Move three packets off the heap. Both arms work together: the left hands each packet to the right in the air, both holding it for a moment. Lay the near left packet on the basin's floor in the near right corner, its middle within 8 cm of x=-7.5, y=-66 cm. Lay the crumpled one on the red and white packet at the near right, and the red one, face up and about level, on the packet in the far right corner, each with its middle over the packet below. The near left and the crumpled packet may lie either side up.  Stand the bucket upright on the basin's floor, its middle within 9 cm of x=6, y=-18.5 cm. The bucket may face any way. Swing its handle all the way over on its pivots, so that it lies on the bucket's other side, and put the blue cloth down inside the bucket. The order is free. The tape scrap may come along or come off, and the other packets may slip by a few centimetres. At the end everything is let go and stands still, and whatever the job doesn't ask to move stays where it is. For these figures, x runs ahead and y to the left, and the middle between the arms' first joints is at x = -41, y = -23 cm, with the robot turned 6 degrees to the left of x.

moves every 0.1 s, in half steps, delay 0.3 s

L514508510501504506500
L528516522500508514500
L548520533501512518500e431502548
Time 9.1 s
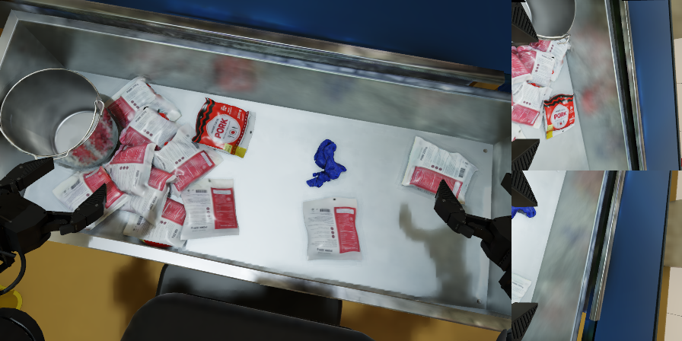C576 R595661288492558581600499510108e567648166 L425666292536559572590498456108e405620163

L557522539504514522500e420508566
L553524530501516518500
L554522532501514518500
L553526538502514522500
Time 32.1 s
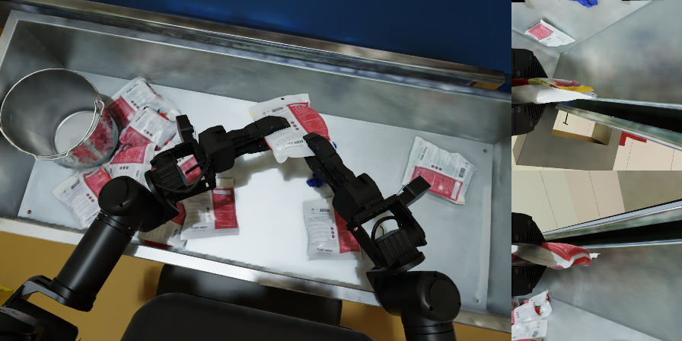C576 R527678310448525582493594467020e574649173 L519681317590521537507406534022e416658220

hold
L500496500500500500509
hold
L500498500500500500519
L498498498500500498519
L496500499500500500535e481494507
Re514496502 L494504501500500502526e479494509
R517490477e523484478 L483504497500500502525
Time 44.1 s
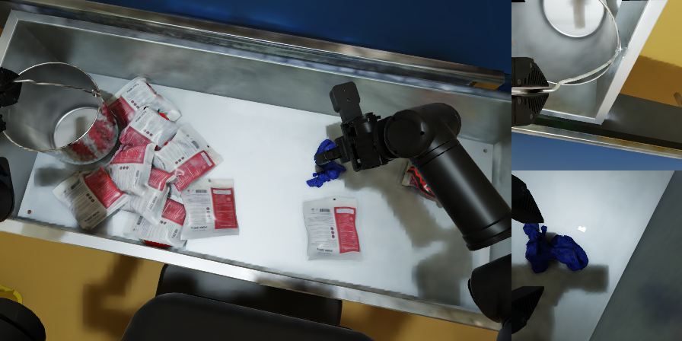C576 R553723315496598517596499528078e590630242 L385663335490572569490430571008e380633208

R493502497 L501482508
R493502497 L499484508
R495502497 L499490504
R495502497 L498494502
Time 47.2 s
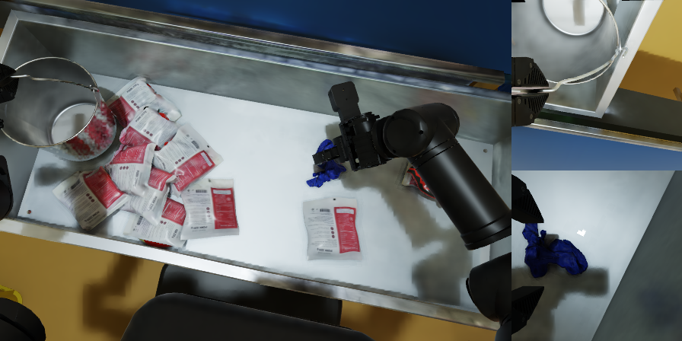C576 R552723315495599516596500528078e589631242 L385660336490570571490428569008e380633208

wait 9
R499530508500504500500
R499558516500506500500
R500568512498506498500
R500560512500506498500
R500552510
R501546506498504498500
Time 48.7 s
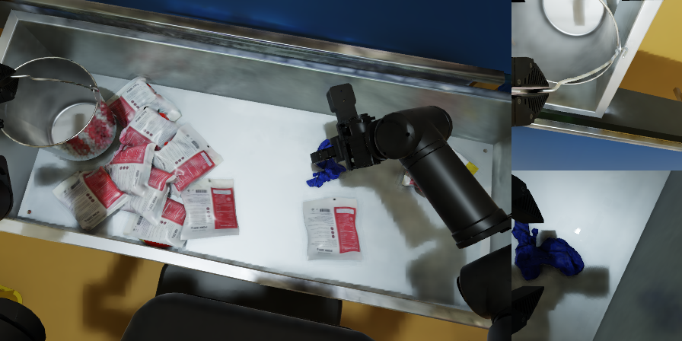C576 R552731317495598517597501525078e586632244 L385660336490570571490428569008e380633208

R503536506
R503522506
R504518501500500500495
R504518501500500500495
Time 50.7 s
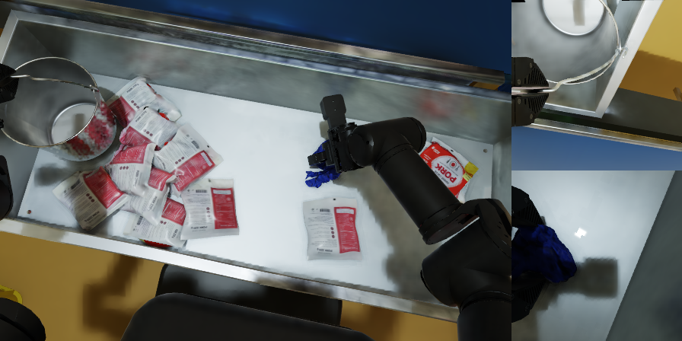C576 R551748320496599517598501521061e575634248 L385660336490570571490428569008e380633208

hold
hold
hold
R504484499 L504486499
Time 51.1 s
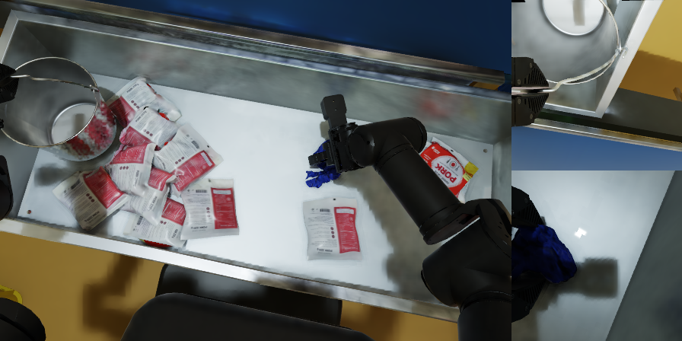C576 R551748320496599517598500521061e575634248 L385660336490570571490428569008e380633208

R506466499 L508472501
R512436496 L518448501
R517418493 L527434502
R526422486 L543448501502508500493
R529432479 L555468499502516500493
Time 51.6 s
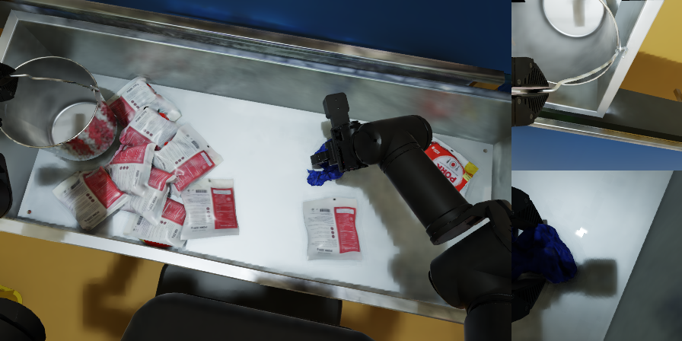C576 R553742318496599516598500521060e580633246 L386656336490571570490429570008e379632210

R524450476 L550484494500516500493
R526452475 L552490494500518500493
R531450469 L562498494500520500493
R537448468 L568500493500522500493
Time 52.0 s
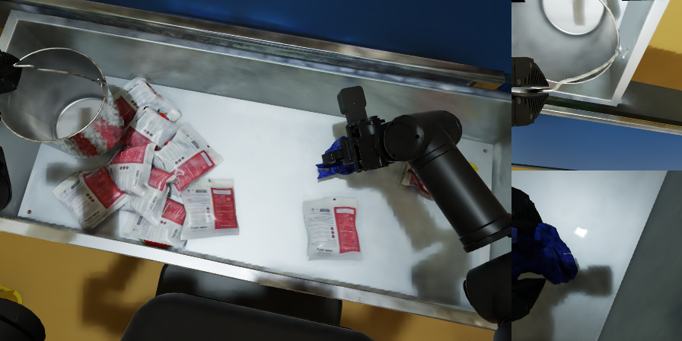C576 R558729315496599516598500521060e590631241 L395649336495570571494428570008e378631212

R535448468 L570502493500522500493
R535446466 L574502492498522500493
R535450468 L572502492498522500493
R530450475502502500500 L572500492500524500493
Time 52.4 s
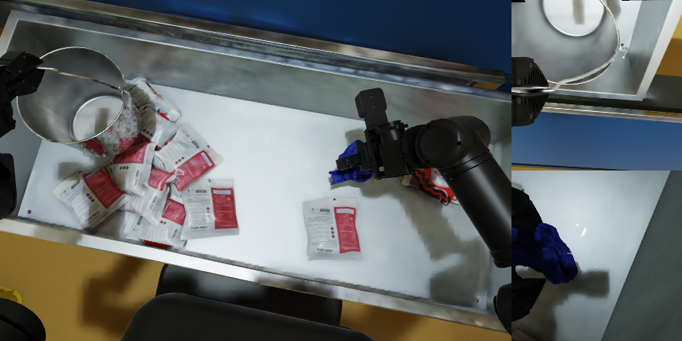C576 R564719308496599516598500521060e599629234 L407648334505570572504428569008e377630212

R525448478502504500500 L574500494500524500493
R521452482504506499500 L570502493500522500493
R516458487506514499500 L572500492500522500493e505508515
R511460492508522501500 L574500492500522500493e505510519
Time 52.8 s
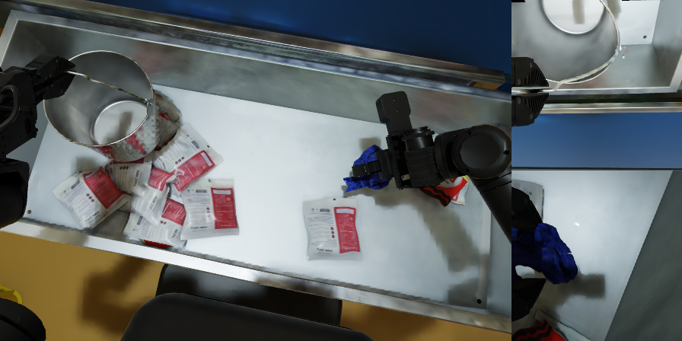C576 R570709302496599517598500520060e606625228 L421648333516570570515429568008e377630213

R509464492508522501500 L570500493500520498493
R509464492508522501500 L570500493500522498493
R505464495508522501500 L574500492500524500493
R506466497506520501500 L570500493500522500493
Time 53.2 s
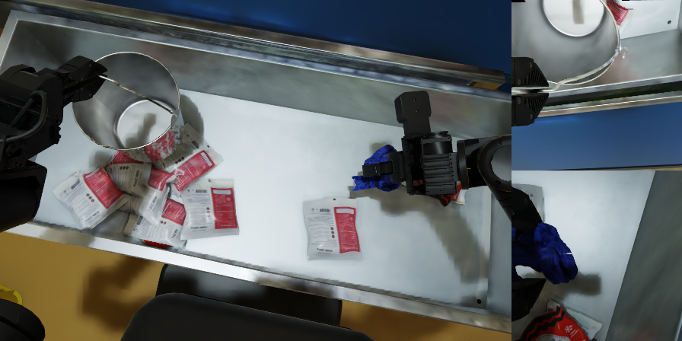C576 R574699300499598522600499507060e611623221 L437648331527570566527429565008e376630218

R504464497506522501500 L570502493500522500493
R504460499508524499500 L574502494500522500493
R502462498508522499500 L568502495500522500493
R500464498508520501500e514484484 L570500493500522498493e510508539
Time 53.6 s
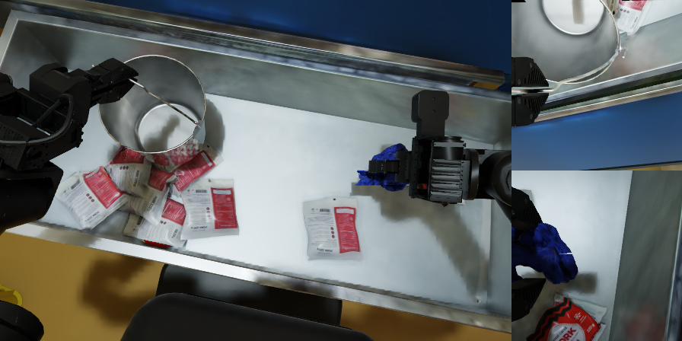C576 R575692299503596527600499491060e614621216 L451648329537570561537428559008e376629224

R502462500508522501500e514482486 L570502493500522500493e515512540
R504464497508522499500 L568502493498520500493
R500480498504512501500 L568502493498522500493
R498494498 L574500492500524500493
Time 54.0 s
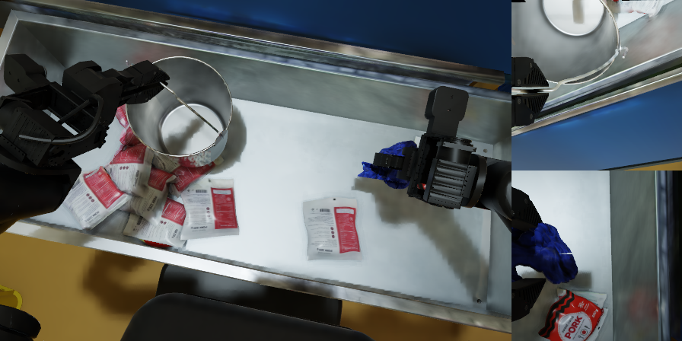C576 R576686299508595531597499477060e615620213 L463648328545570556545428553008e376629231

L568500493500520498493
Re509482505 L568502495498520498493
Re511480504 L574506492498524500493
L566504493500522500493
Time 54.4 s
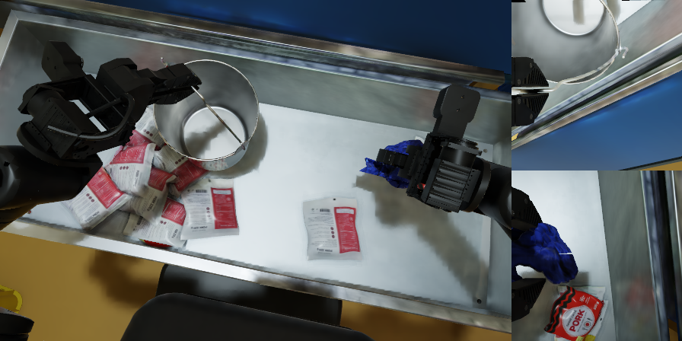C576 R576682299510594532595500470060e616618212 L477648326553570548553428546008e380631239

L564508494500522498493
L570516493498524498493
L554512493498518498493e536520524
L546516495498506500493e541528514
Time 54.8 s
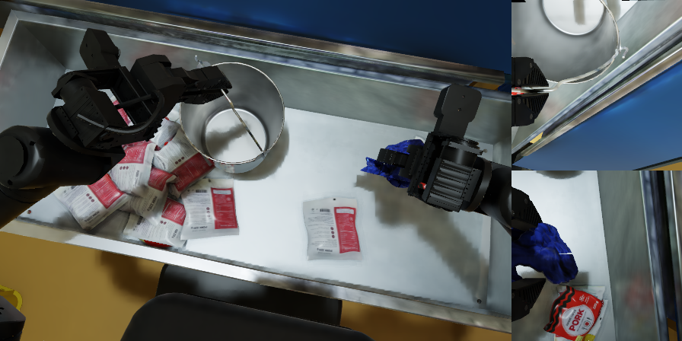C576 R576682299510594532595500469060e617616212 L490649325560570539559428537008e386634247

Re509480505 L550522496
Re509480505 L557530491
L555536487
L549540492
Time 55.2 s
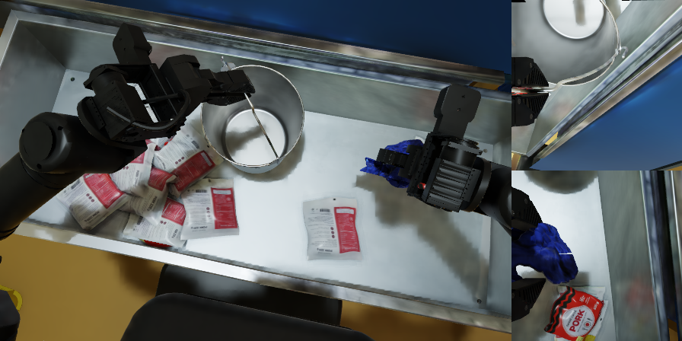C576 R576682299510594532595501469060e618616212 L500652325563570534562429532008e393638252

L547538490
L531524493
L523522494
L524520498
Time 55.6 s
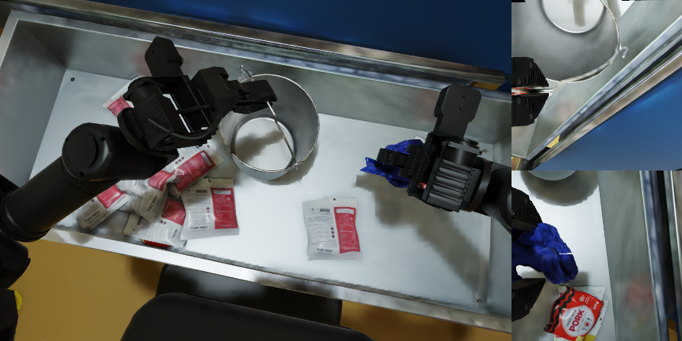C576 R576682299510594532595500470060e618614213 L510659323563570534562429532008e401643253

Re507484505 L525524494
Re507484505 L521516493
L513514496
L510514498
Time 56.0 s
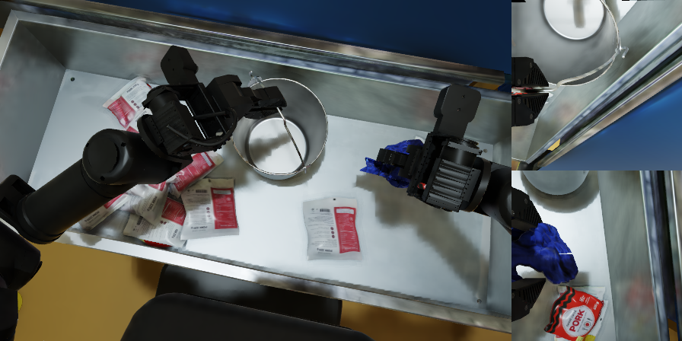C576 R576682299510594532595501469059e619614213 L515664323563570533563429532008e404645252

L508514497
L507508493
L505510493
L505512495
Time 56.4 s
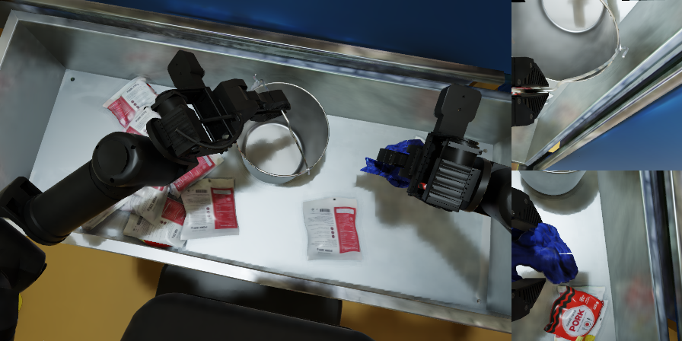C576 R576682299510594532595500470059e619612213 L516667323563570534562429532008e405646252

L505514495
Re505486503 L503518493
Re505486503 L501518494e506508489
L501516492e507508491
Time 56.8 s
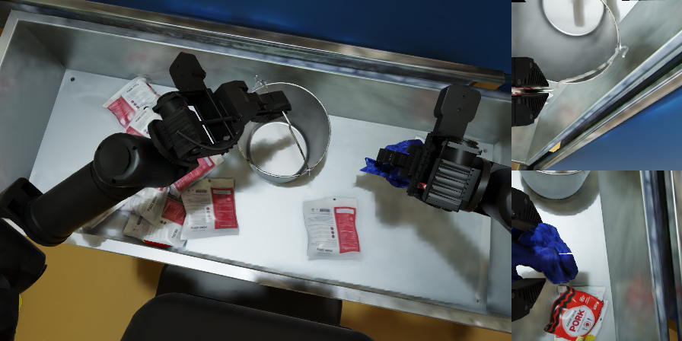C576 R576682299510594532595500469059e620612213 L517667323564569534562428531008e406646252

L499516492
L499516492
L499516492
L499516492
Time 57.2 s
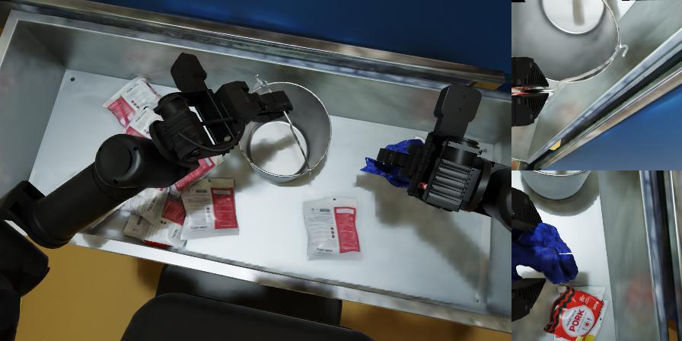C576 R576682299510594532595500469059e620610214 L517667323564569534561427531008e406647251

L499516494
L497516494
L497516494
L523512506496500503508
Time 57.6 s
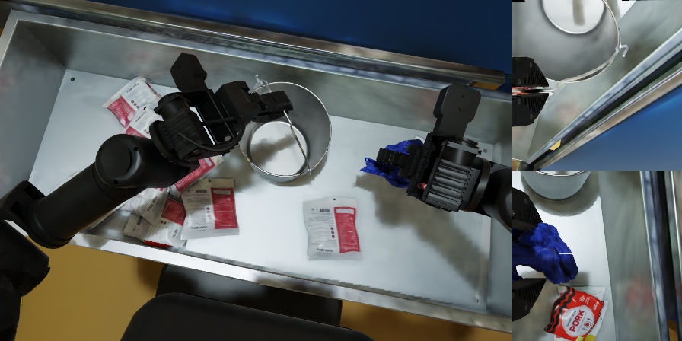C576 R576682299510594532595500470059e620610214 L517667323564569534561427531008e406647251

L550508520495500505500
L537510514495502505500
L537514516495502507500
L550522522494500511500
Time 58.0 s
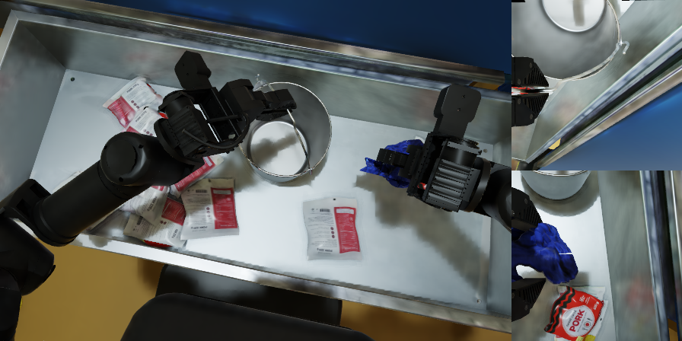C576 R576682299510594532595500469059e620610214 L522668325563570534562428532008e411648253

L559534525492500513500
L557542525492502513500
L550552522494502513514
L546558521494500513500
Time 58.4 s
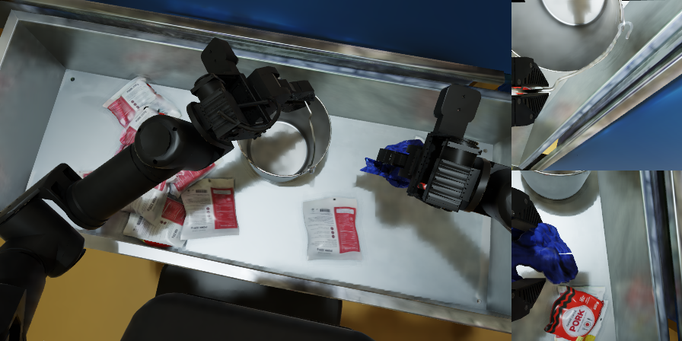C576 R576682299510594532595500469059e620610214 L530670329560573532565432534008e421648259

Re505488503 L539566518492500511500
Re505488503 L539564516494502511495
L529558514495500509500
L524550508499500504504
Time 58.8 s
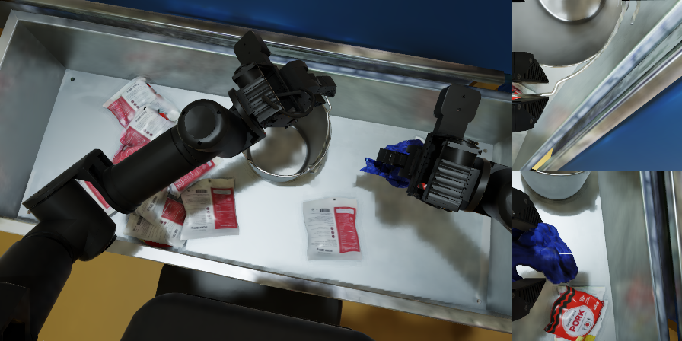C576 R576682299510594532595501469059e620610214 L540679334554579529570439537018e434646265

L511542504498500502513e506490511
L506536499498502500512e498490512
L489518498500502502514
L476508488500500502509
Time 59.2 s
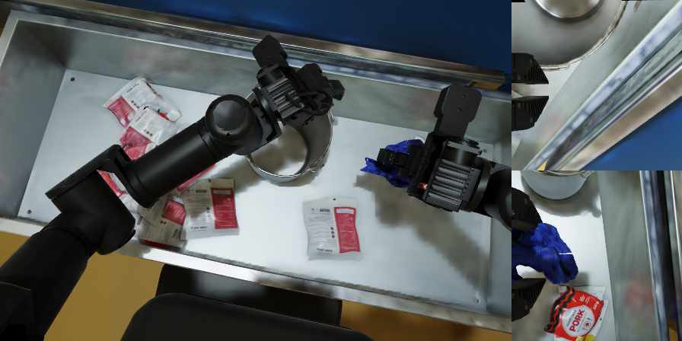C576 R576682299510594532595500469059e621609214 L546690337551582527572442538018e441644267

L473478484500500500510
L475454484498500500507
L463448484500500500506
L448458478e441498496
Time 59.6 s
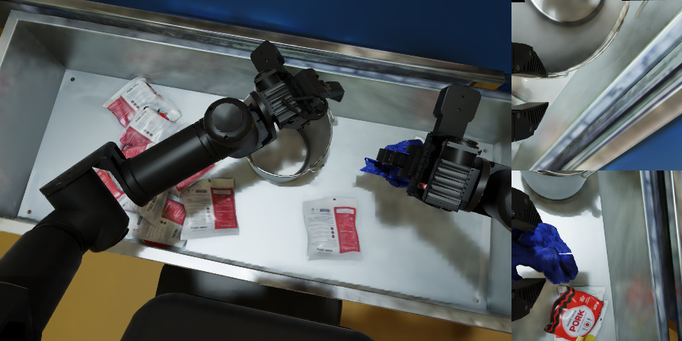C576 R576682299510594532595500469059e621609214 L543691336550582527573443538034e437644268

Re503488504 L456480479e451498496
Re505488503 L454488479
L443496471
L427498473
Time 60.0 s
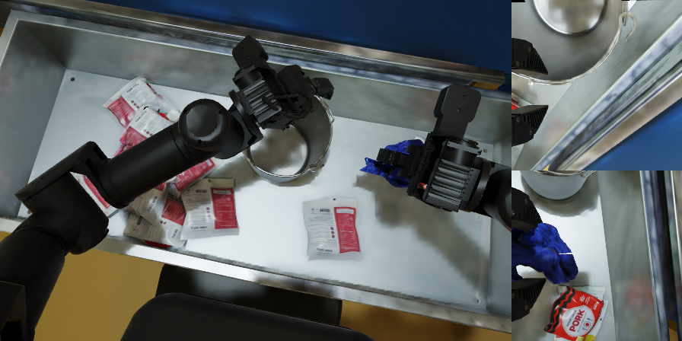C576 R576682299510594532595501469059e621608214 L534682333550582527573443538039e427644267

L454496479
L454496479
L443496475
L429498473
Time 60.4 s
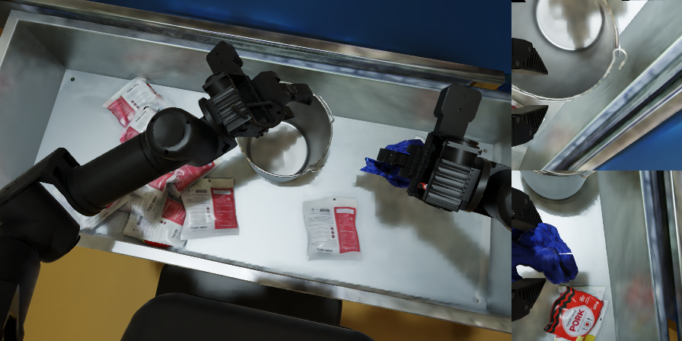C576 R576682299510594532595500469059e621607215 L524681329550582527573443538039e418644264

L452498479
R496500501 L452496479
R494500503 L443494475
R492500503500498500500 L429496473e439484459
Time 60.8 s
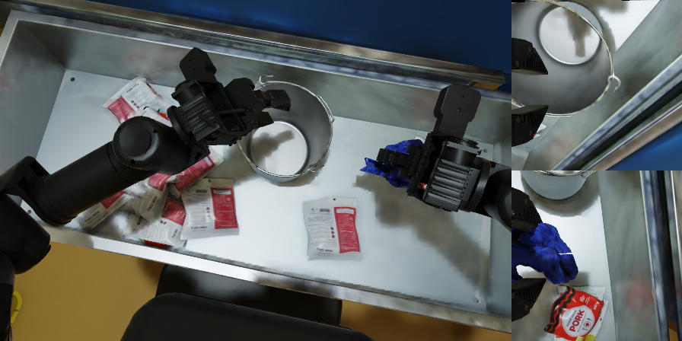C576 R576682299510594532595500469059e621607215 L513680325550582527573443538039e407642259

R494500503 L454498479e461490470
R473500510498496500500 L452500479
R450500518496492501500 L441500475
R433498523496490501500 L428502471
